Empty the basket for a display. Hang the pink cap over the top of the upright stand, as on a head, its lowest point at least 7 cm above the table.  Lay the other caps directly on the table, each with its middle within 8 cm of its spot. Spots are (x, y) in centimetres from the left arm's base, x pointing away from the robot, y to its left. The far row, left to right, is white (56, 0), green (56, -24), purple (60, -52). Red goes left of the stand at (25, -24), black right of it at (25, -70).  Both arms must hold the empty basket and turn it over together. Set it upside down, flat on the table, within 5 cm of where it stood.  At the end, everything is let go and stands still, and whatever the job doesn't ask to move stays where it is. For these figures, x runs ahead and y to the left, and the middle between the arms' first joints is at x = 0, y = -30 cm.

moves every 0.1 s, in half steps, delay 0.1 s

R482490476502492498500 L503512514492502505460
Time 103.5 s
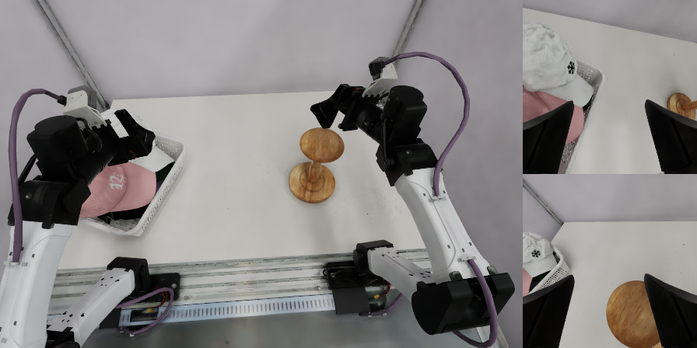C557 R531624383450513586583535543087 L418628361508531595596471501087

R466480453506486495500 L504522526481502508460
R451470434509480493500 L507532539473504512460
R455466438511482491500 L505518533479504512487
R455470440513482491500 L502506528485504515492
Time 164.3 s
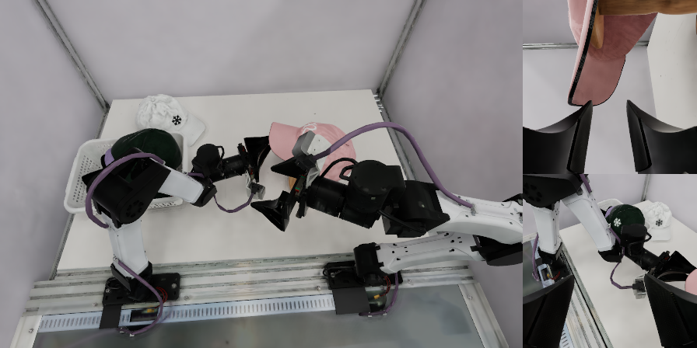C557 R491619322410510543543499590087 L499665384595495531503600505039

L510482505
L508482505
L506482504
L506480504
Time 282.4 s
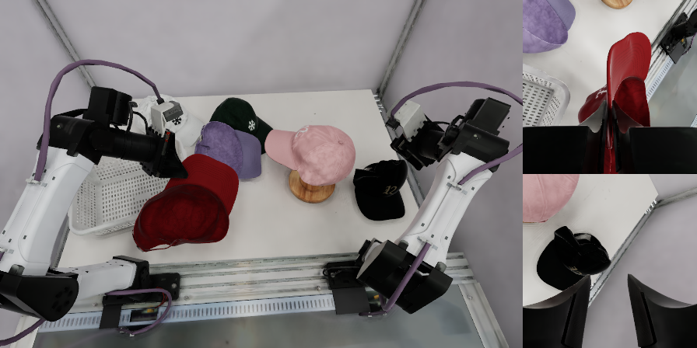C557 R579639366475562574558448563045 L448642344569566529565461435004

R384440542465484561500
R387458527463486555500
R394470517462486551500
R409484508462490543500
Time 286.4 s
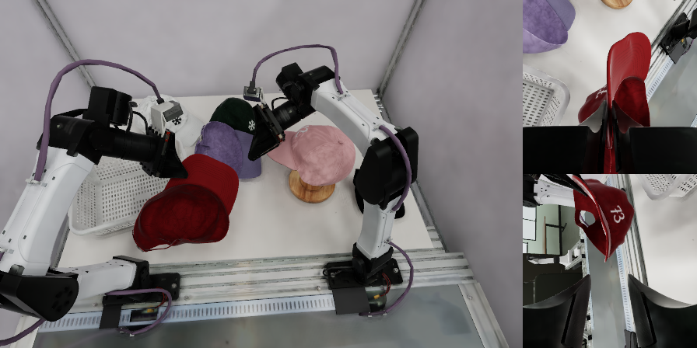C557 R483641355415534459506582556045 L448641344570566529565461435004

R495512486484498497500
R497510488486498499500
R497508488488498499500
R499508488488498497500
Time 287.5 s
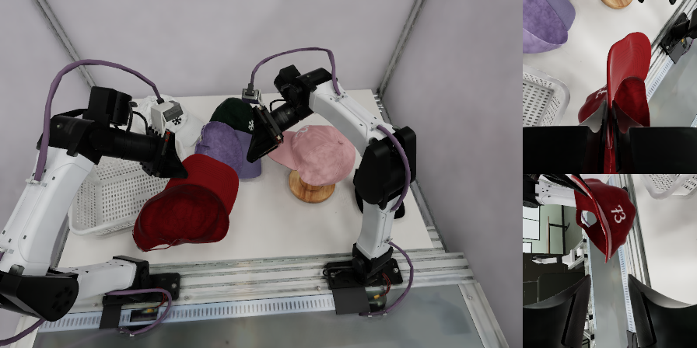C557 R482642355415533458506584554045 L448641344570566529565461435004

R501504492490498497500
R501502494492500497500
R502502496494500497500
R502500496
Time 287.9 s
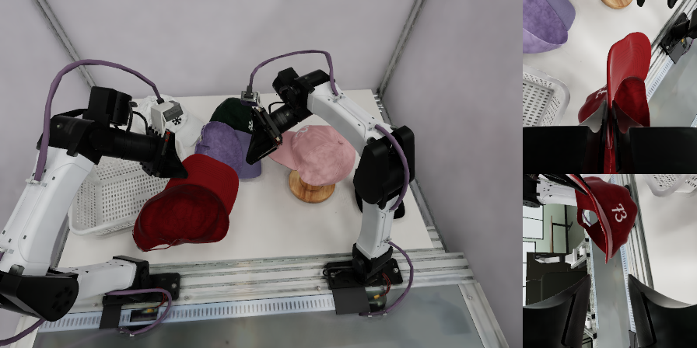C557 R482643354416532457506585552045 L448641344570566529565461435004

R503500494
R503500494
R503500494
R503500494
R503500494
R503500494
R502500496
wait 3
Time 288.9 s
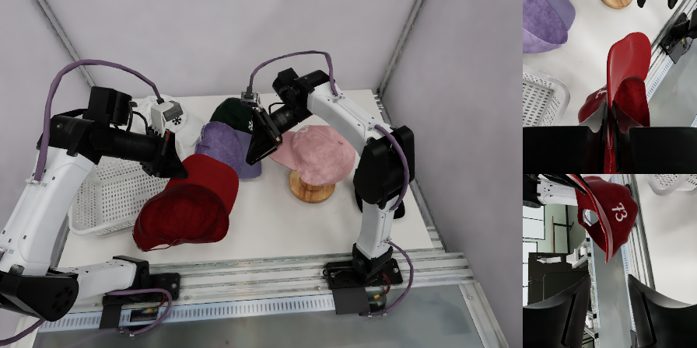C557 R482643354416532457506586551045 L448641344570566529565461435004

hold
R487508489
R472516478498502500500
R459520468498504500500
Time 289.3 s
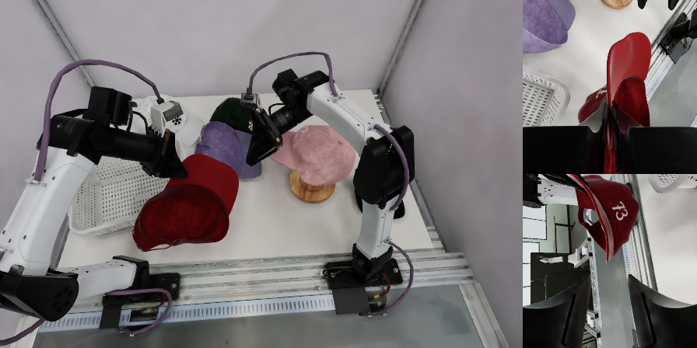C557 R481646352417532455508588547045 L448641344570566529565461435004

R450508470506506503500
R461488489515506507500
R460484503517508508500
R463492511518508506500
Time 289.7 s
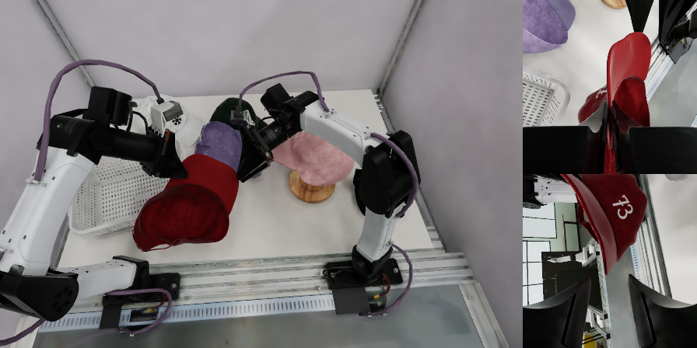C557 R476648345418530452508590543045 L448641344570566529565461435004

R465502509516508503500
R467502505516508503500
R471498506516508503500
R475494508518510504500
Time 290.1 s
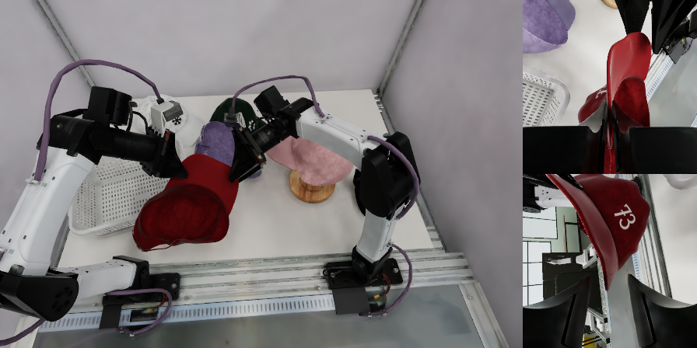C557 R471650343417530452508590542045 L448641344570566529565461435004

R477490508518508504500
R477492508518508504500
R481490510518508504500
R485492513518508504500
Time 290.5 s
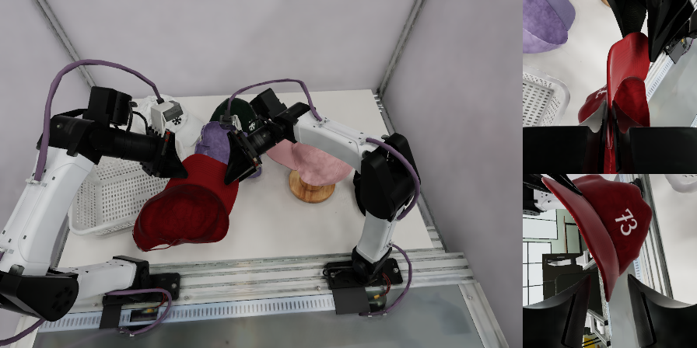C557 R469650342417530452508590542045 L448641344570566529565461435004

R489492513518510504500
R491492513518508504500
R491492513518508504500
R491490513518508504460
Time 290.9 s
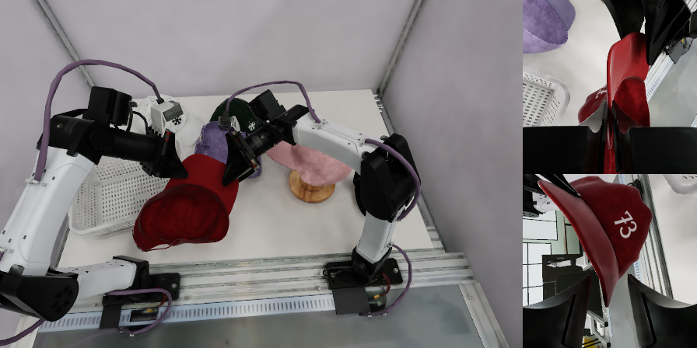C557 R468650342417530453508590542045 L448641344570566529565461435004

R491490515518508504460
R493490515518508504467
R495486514514508503492
R497484514510508505493
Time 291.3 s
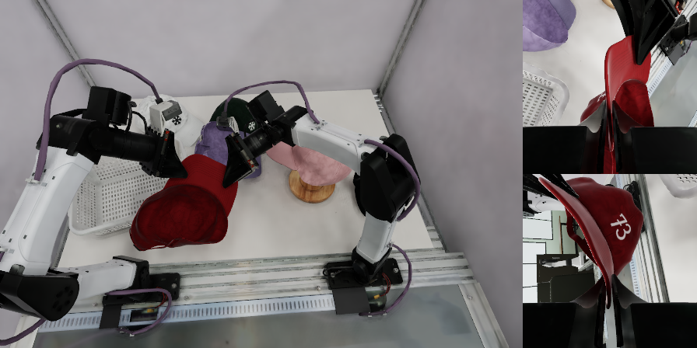C557 R467651342417531454508589546007 L447641344569566530566459436005

R499482514508508503494
R499482514508508503494
R499482514508508503495
R499482514506508503495
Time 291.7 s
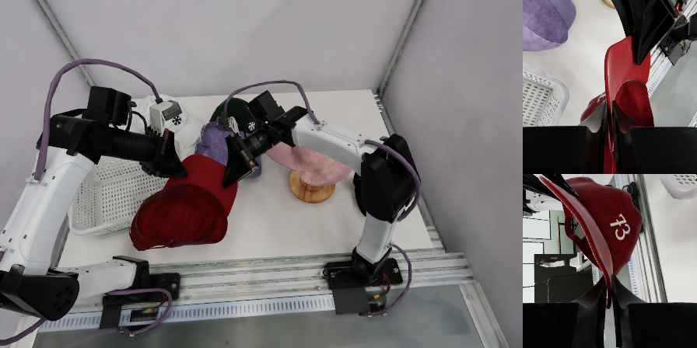C557 R467651342417532454507588547006 L447641344569566530566459436005

R499482514506508503495
R499482514506508503495
R499482514506508503495
R499482514506508503495
R499482514506508503495
R499482512504506502495
R497484508 L500502496
R497484506 L501502494
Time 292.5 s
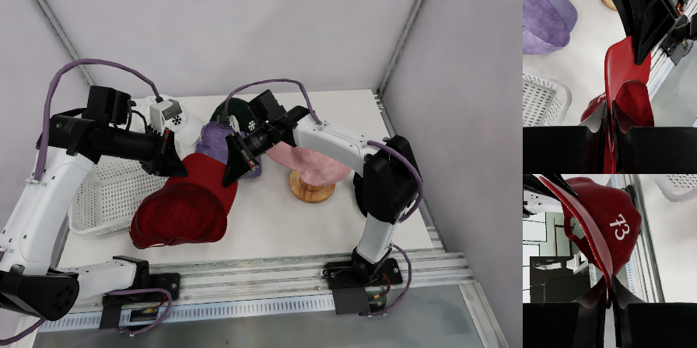C557 R467651342416533456509587549005 L447641345569565531565461435005

R497484506 L501502494
R497484506 L501502494
R497484506 L501502494
R497484506 L501502494
R497484506 L501502494496498500540
R497486506 L501502494496498500540
R497486506504502504496 L501504494494498499534
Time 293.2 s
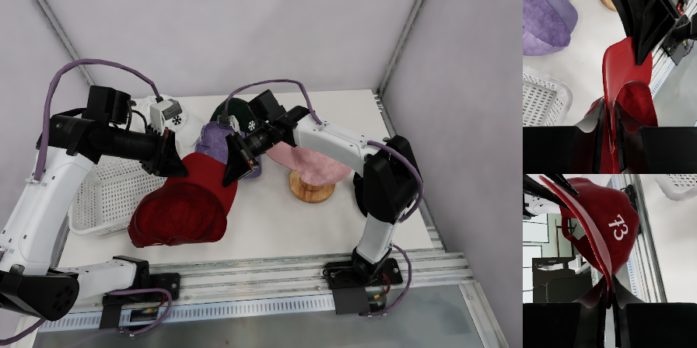C557 R467651342416533457510588546005 L448641345570565531564462433026

R499490506507498507496 L499504494494496499500
R500494504511498507496 L498504496492494499500
R500496504511496507496 L498504496492494499500
R500496504511496507496 L498504496490492499500
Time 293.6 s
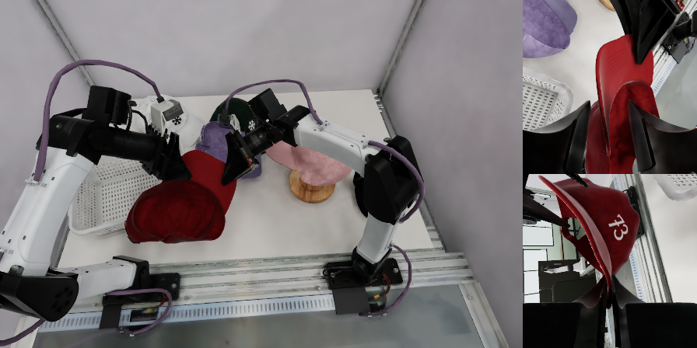C557 R467650343416532457512589544005 L448641345570565530563463432044

R502498502511496507496 L498504496490492499500
R502498502511496507496 L498504496490492499500
R502498502511496507496 L477488490490492499500
R502498502511496507496 L457472486490492501500
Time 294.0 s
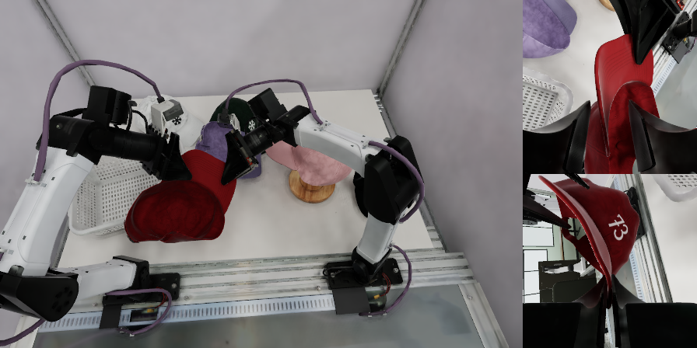C557 R466649343415532457512589544005 L448641345570565530563463432044

R502500502511496507496 L443454481492494501500
R502500502511496507496 L436452478492496501500
R502500502511496507496 L455492488487510513500
R502502502512496505496 L474528502484520523500
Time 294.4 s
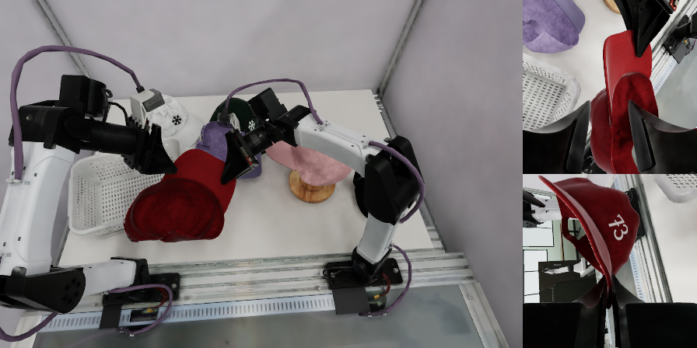C557 R466649343415532458511589544005 L439632344568565534566467432044

R515498483525492510496 L492556517485528533500
R527494464541488514496 L493566530488528541500
R541492447553484517496 L489564535496528546500
R545492440561482519496 L484562543502526550500
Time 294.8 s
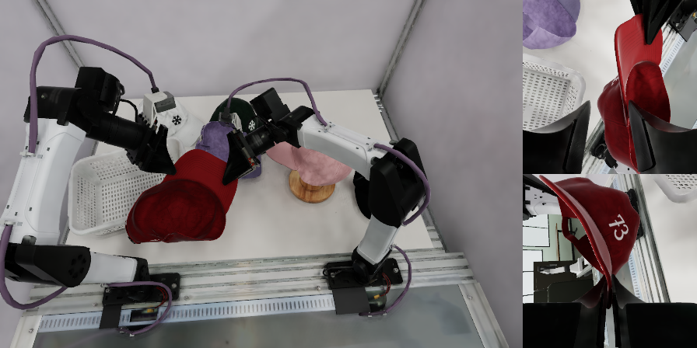C557 R469649342414535462512585552005 L442638345566573517554469422045

R546490428562474521496 L477568556507526555500
R547490416562466523495 L466574569511524559500
R550488408562458525494 L459576579517524564500
R551486396562450527493 L452576590524524568500
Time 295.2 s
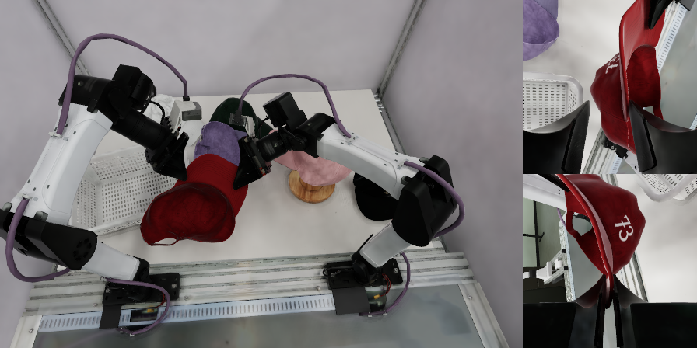C557 R475650340413543475514570570008 L447642345562579502542470414046

R556486388560446527492 L447576600530526573500
R556488382558442527490 L441578607536526575500
R558490381556438525487 L436578615540526578500
R543488391540440523485 L422566610540514572500
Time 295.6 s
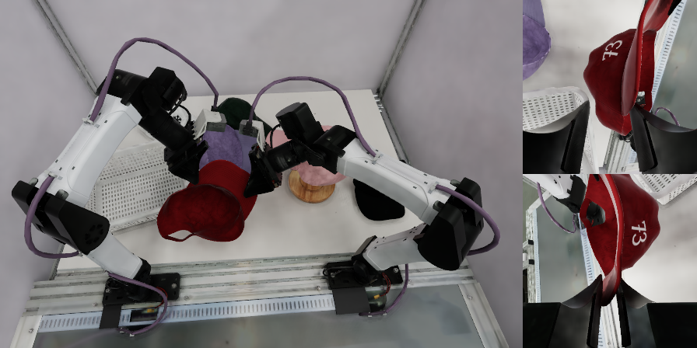C557 R481651335413547484510548587017 L454648346553584490525473407046

R530484402526444520482 L411552607539500564500
R518484409511446517480 L405540602537490555500
R529496398517444513478 L415544607541500560500
R539506399529446515485 L448546596533512555500
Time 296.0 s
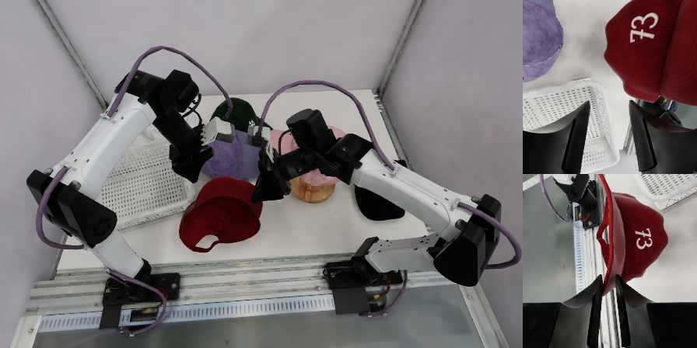C557 R485648328412544481497535594010 L449654353537593496520488403045

R550530434545462510500 L484548569520524550500
R535536465538474505500 L501546554514530547500
R518534481526480500500 L504542547512532545500
R502536496516486495497 L504538545512532545500
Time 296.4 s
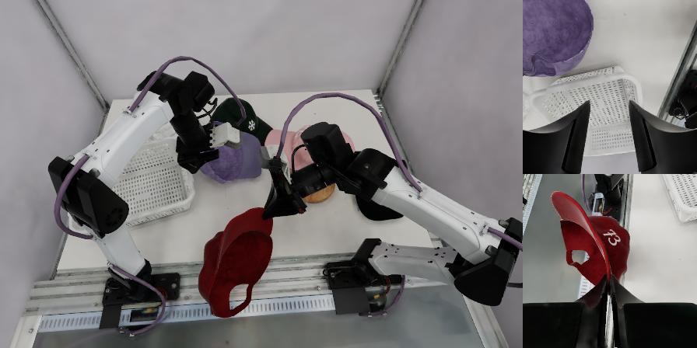C557 R492646318412540473480521596004 L448660363518598502507501400045

R500538500511488493497 L507536541512532545500
R500538498509490493497 L509534541514532545500
R498536498507490493497 L511534539514534545500
R498536498507490493497 L511536537514534545500
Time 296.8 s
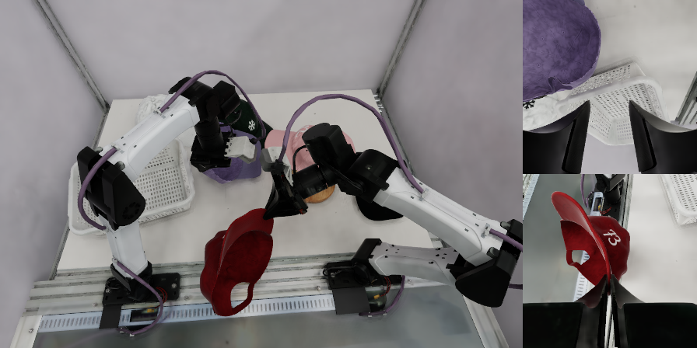C557 R492647318413540473479518596004 L454666367501600505483505402045

R498534500507492493497 L511534535513530541500
R498534498507492493497 L501526530511520535500
R498534498507492493497 L490524525510510525500
R498532498507492493497 L480524520508502519500
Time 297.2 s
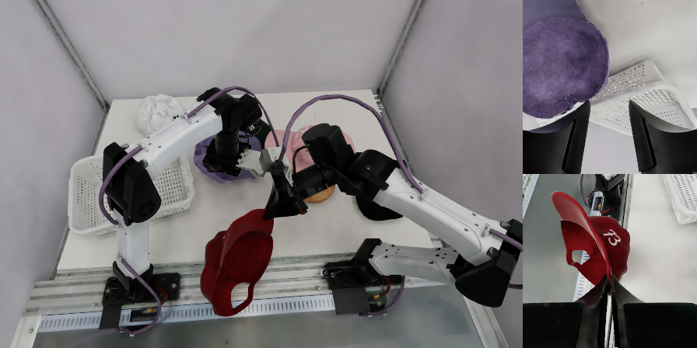C557 R492647317413540473478518596003 L459671370491599508467505406045

R498532500507492493497 L479524514507498515500
R498532500507492493497 L475532508505496516500
R498532500507492493497 L474532504503494516500
R498532500507492493497 L474530504503494516500
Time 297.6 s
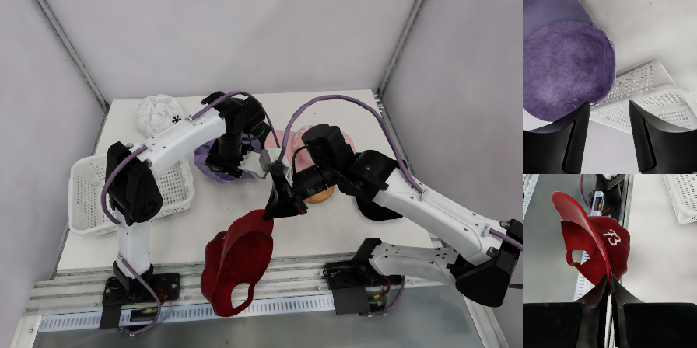C557 R492647317413540473478518596003 L460674372490599511464507407045

R498532500507492493497 L474528504503494514500
R498532500507492493497 L472528502503494514500
R500530500507492493497 L472524502503494514500
R502522502506494495497 L472516502503492514500
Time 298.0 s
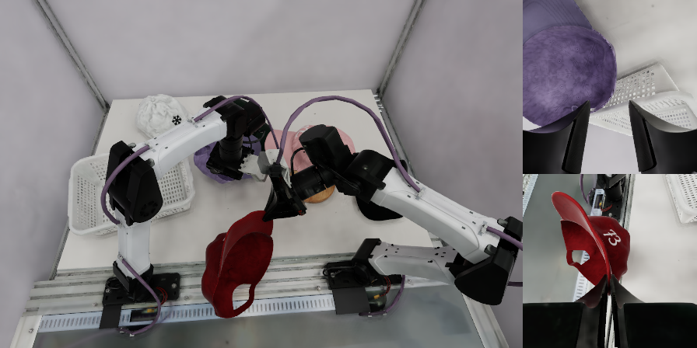C557 R491649317414542471476519595003 L460677372489599511464507407045

R502512502506496499497 L474508502503492514500
R502506504506498501497 L472506500503492514500
R500504504 L472506500503492514500
R500502504 L472506500503492514500
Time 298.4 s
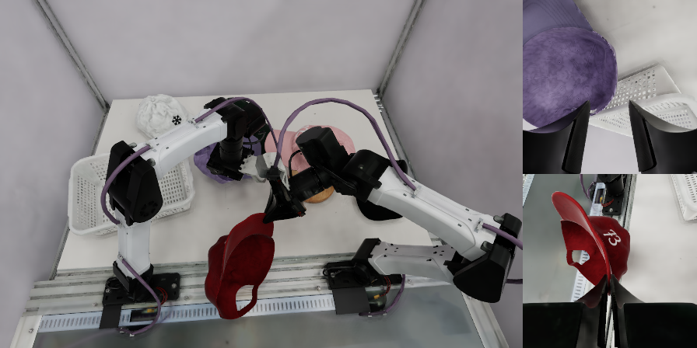C557 R492651317415543470475518595003 L460677372489599512464507407045

L472508498501492514500
L472508498501492514500
L472506498501492514500
L472508498501492514500
L472508498501492514500
L472506498501492514500
L472508498501492514500
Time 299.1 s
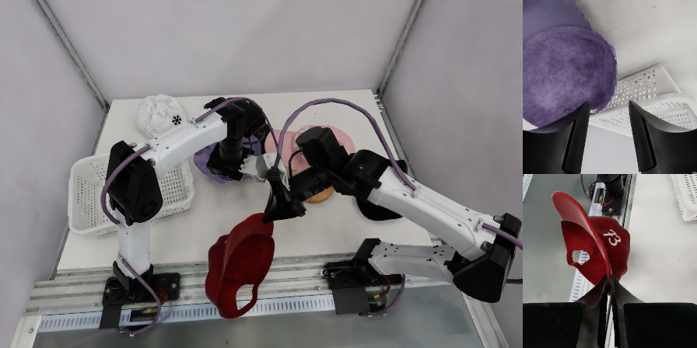C557 R492651317415543470475516595003 L460677372489599512464507407045

L472508498501492514500
L472508498501492514500
L472508498501492514500
L472508498501492514500
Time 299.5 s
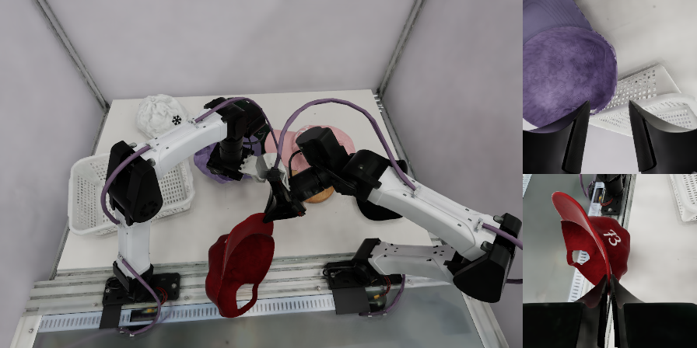C557 R492651317415544470475516595003 L460677372489599512464507407045

L474508498501492512500
L478508496501494510500
L486506497499494506500
L492504497
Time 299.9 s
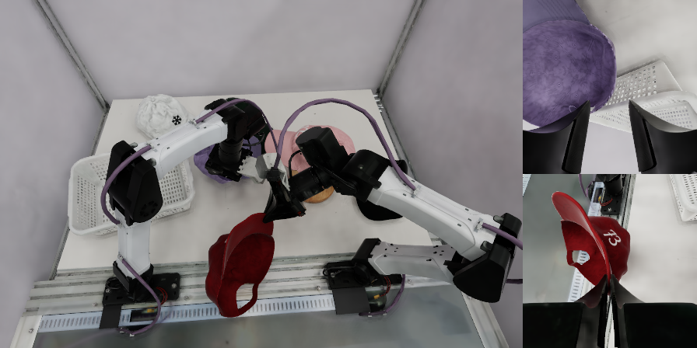C557 R492651317415544470475516595003 L458678372485598513464507407045

L494502499
L496500498
L496500498
L496502498
L490518495496496498500
L487536493493496491500
L487550493493496491500
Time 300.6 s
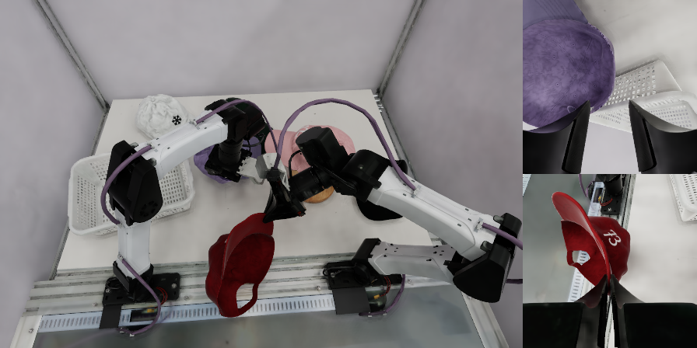C557 R492651317415544470475516595003 L457679372484598512465506407045

L490546501497496490500
L497534510503498488500
L503532512505500488500
L503532512503500488500
